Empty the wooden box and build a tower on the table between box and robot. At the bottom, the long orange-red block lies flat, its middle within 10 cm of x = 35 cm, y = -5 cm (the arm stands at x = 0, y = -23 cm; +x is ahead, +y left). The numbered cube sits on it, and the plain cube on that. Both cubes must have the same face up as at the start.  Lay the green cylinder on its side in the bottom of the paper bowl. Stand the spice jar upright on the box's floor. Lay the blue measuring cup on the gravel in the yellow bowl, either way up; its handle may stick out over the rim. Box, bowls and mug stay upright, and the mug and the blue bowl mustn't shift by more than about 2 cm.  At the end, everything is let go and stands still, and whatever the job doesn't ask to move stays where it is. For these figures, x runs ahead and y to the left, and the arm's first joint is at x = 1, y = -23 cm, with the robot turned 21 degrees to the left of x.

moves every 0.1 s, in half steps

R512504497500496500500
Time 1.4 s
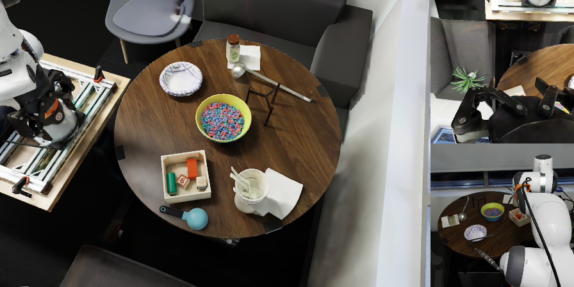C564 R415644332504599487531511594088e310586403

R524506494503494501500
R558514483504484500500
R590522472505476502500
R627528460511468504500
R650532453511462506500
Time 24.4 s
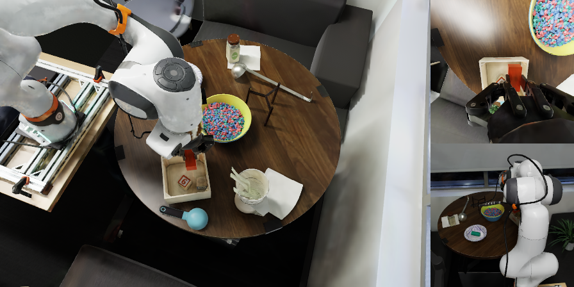C564 R486680329500600501599500513029e380575372

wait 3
R488500507500496500490
R478500514500492500490
R444496537500478500490
R414494559499464498490
R378492581499450498490
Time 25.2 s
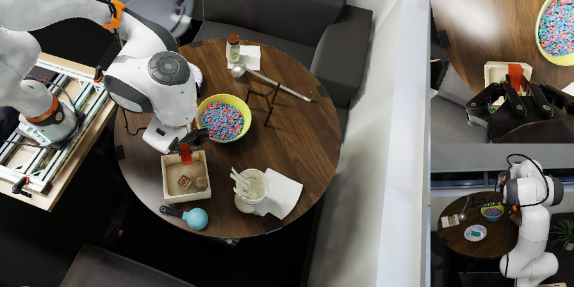C564 R481680334499600502597501522029e376573374

R356490595498442496490
R354508596498440494490
R358526590496440495490
R386556569495456493490
R410580550495472493490
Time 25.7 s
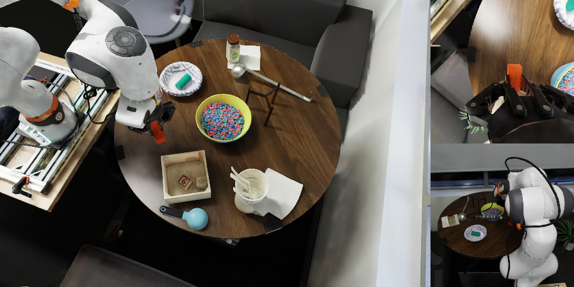C564 R459683351497600503586501550029e356570382

R442594527495484493490
R464600513495488493490
R483582501495490493490
R496566495496492495490
R504548494498494494490
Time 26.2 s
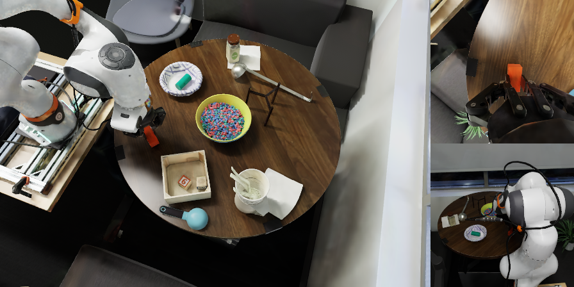C564 R452697354498600502585501553029e354570382

R508536492498494496490
R508524492498494496490
R508516492498494496490
R508510492498494494524
R508508492498494494524
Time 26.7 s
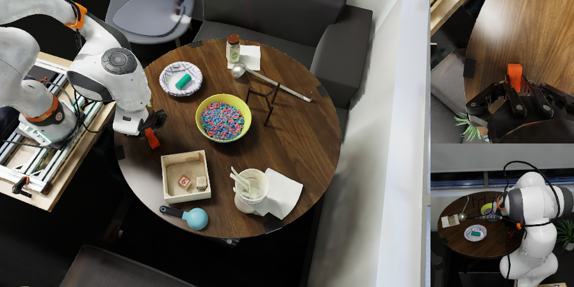C564 R452700354498600502584500554033e356570382

R508508492498494496524
R503508492497494497516
R501508493497496499507
R499506494
R498502496
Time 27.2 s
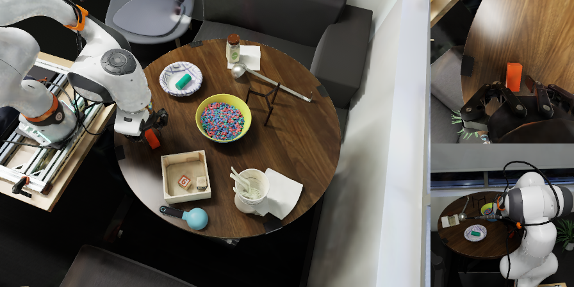C564 R453701354500600501583500556053e357570381

R498500496
R498498496
hold
hold
hold
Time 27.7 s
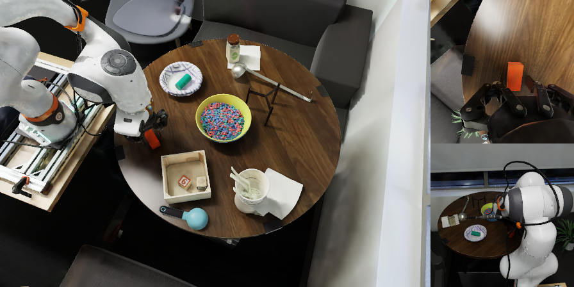C564 R453701353500600501583500556053e357570381

hold
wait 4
R500484500
R500470500
R508434488
R516400478
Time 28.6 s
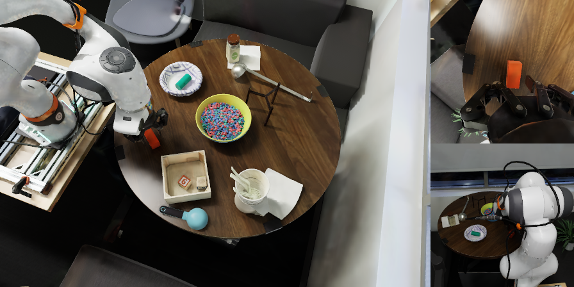C564 R454698353500600500583500556053e356570382

R542386445501484502493
R562388417501468502493
R582424388502452504495
R594462370502444506500
R599500370503442507500
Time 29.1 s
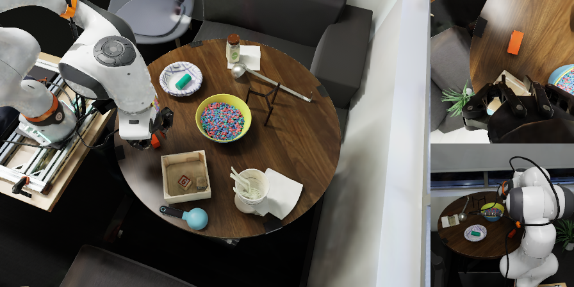C564 R465680337504600499568498574045e358570380

R601526376502444510500
R589542398504460509500
R577550421504474509500
R557546451505488507500
R542540475506494504500
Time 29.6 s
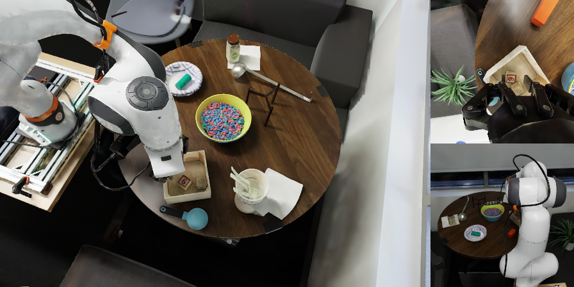C564 R476686320500600498551502586045e376573372

R529524492505498502500
R522512499507498501500
R519504503506500499500
R515502504506500499500
R513504505506500499500
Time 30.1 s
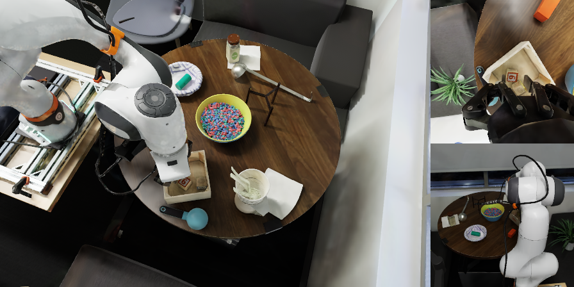C564 R478688319499600498550502587045e380575370

R513506505506500499500
R514508498
R513510490
R509508492
R507506497
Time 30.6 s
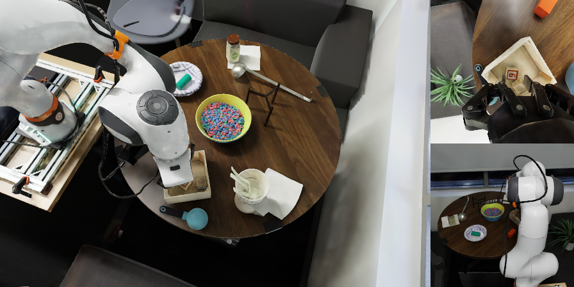C564 R480689317500600500550500587045e382575369

R504502500
R502500504
R500498504
R500498504
R500500504
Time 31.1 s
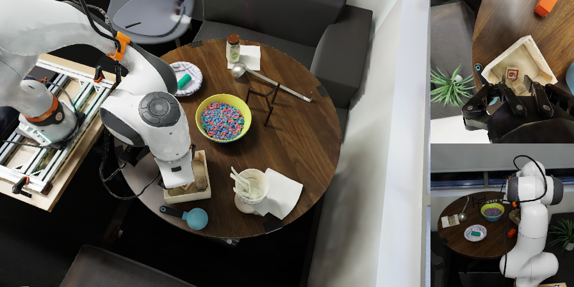C564 R480689317500600501550500587045e382576369

R500500504
hold
hold
hold
hold
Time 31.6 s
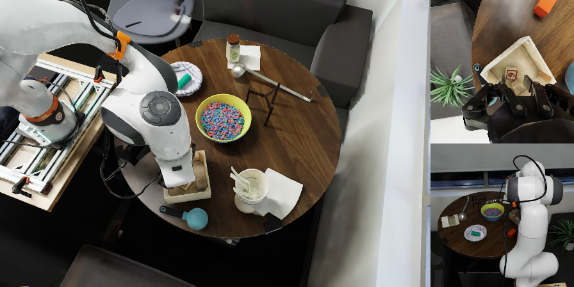C564 R480689318500600501550500587045e383576369

hold
R500506500500510500500
R500514500500516500500
R500526500500516500500
R502536499498512501500
R503542501497510499500
R504546500497508497500
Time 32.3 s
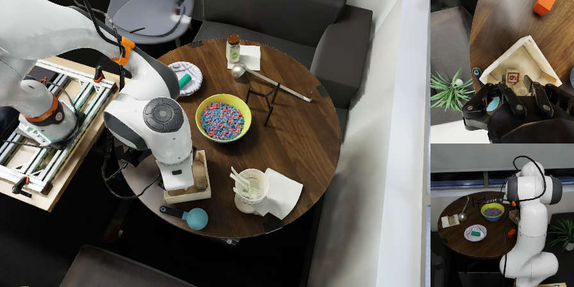C564 R480693317498600502554500584045e385577368

R504546500497506497500
R503546501498506496500
R501542502498506496500
R501536502498506496500
R500524500497504497460
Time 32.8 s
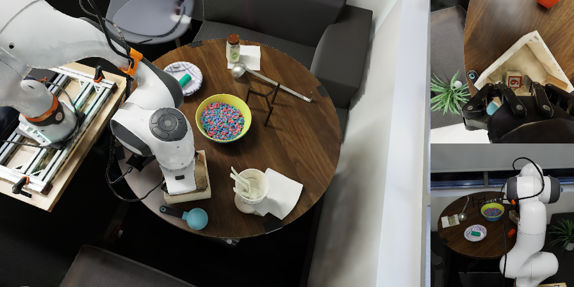C564 R480700317497600502554500584044e388579367

R500514500496504495460
R500508500496504495460
R498504501496504495468
R496504502496504495470
R496504502497504497470
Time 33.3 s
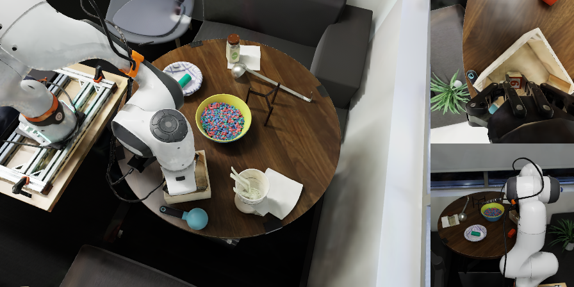C564 R481701317498600502555500584030e389579367

R495504504498504496470
R493504505
R493504505
R493504505
R493504505
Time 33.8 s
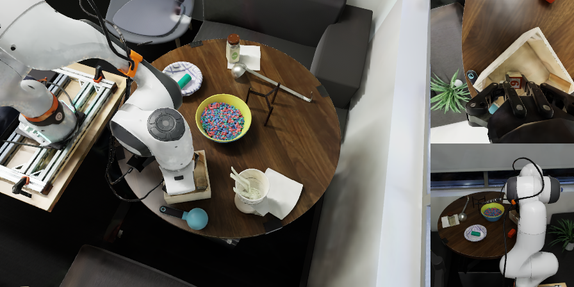C564 R481701317500600501556499583030e388579367

R492490506
R490476507
R490440507
R492402506
R492382506
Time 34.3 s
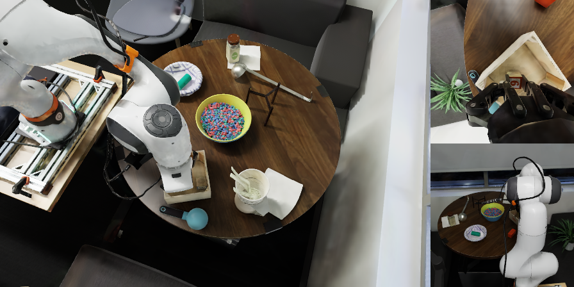C564 R480696318501600501556499583030e386577368

R493374503
R496398500
R497424497
R498454494498498505490
R498472494496498506490
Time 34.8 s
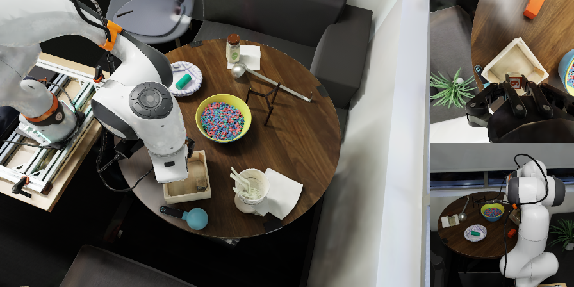C564 R480683319502600502556497583030e379574371

R499482492496498506490
R499482492496498506490
R499482492496498506490
R499482492496498506490
R501484493
R503488497
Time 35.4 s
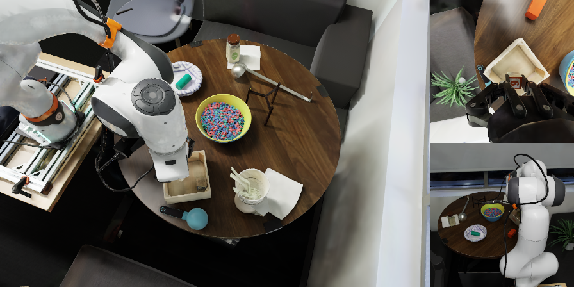C564 R479681318500600501556499583030e379574371

R504494498
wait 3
R499504498
R499504498
R499504498
hold
hold
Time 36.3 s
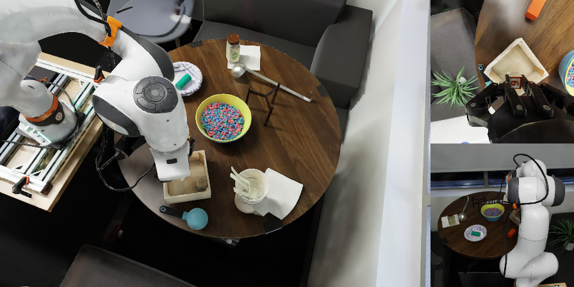C564 R480680318499600500555500583030e379574371

hold
hold
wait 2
R493500509500504500490
R485500520500508500490
R461502552500520500490
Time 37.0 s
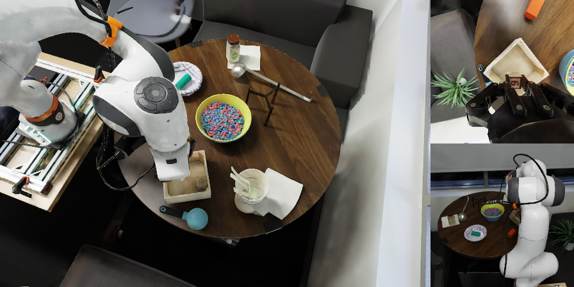C564 R479681319499600500558500582030e378574371

R438504583500528500490
R411502617499538498490
R392498638498542496490
R384500646498546494490
R381506643497546493490
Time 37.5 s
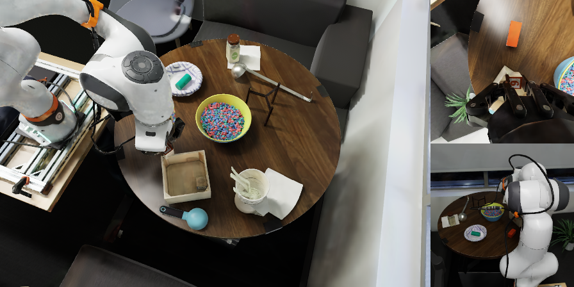C564 R467683338496600502576502565030e366571377

R392522623499536492490
R406538604499526492490
R433550571499514492490
R454556546499508492490
R474546526501504493490
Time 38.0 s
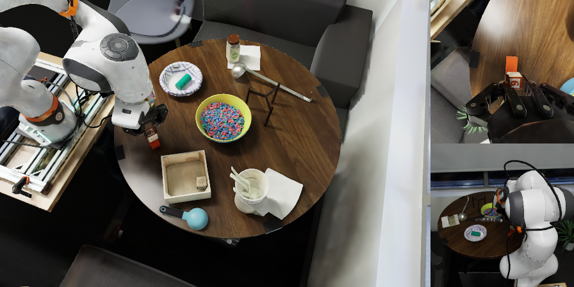C564 R454690352497600500584502554030e353570383

R486534517501502493490
R494518511501502493490
R498510510502502495490
R498504510
R500504509
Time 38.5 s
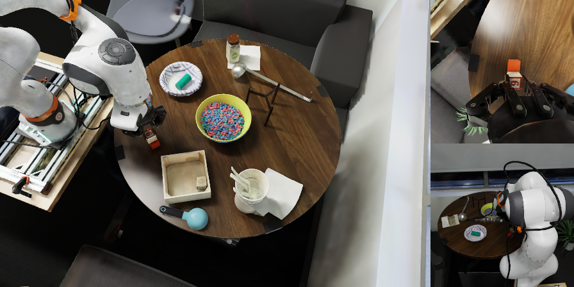C564 R453693353498600500584502554030e353570383

R500504509
R500502509
R496506515
R493506518
R492504517501502497524
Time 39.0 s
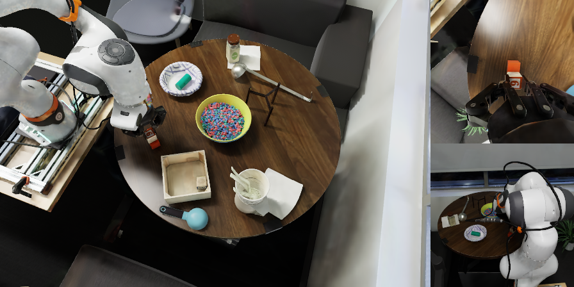C564 R453694354499600500584501554030e353570383

R495500513501502497524
R494500511501500497524
R495498509501500497516
R497494508501500497507
R496494506
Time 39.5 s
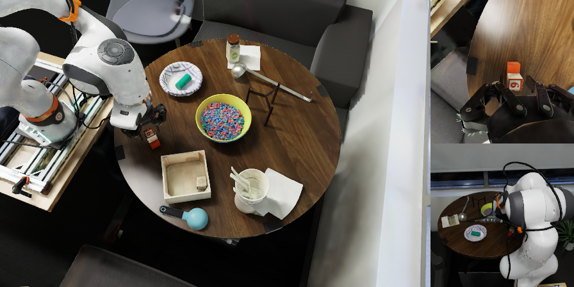C564 R452695354499600500585501553054e353570383

R496492506
R496494506
R498496505
hold
hold
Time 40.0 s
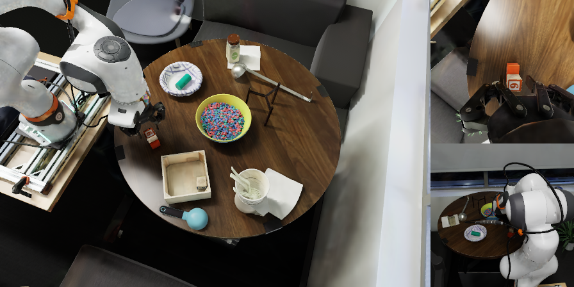C564 R452694355500600500585500553054e351570383

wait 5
R503486497
R505472496
R529442472501488502500
R551416452501478502500
R586422417501442502490
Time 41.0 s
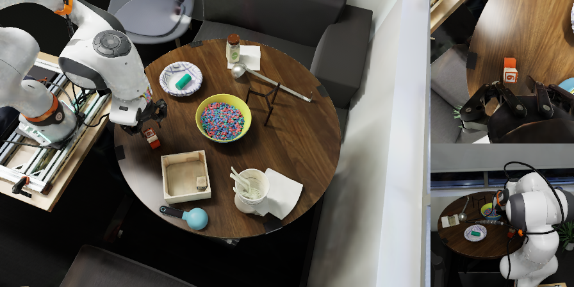C564 R456687353502600500581498559053e352570383

R611442389502410504490
R629474370499388507494
R643502362498378512500
R644524366497380512500
R643532373498384512500
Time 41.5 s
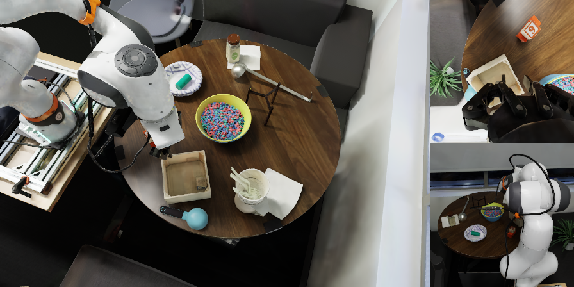C564 R476680333504600500527499596045e368572376

R622542395500414511500
R603548410500442511500
R570548435500466509500
R545544452501482508500
R524530470501490506500
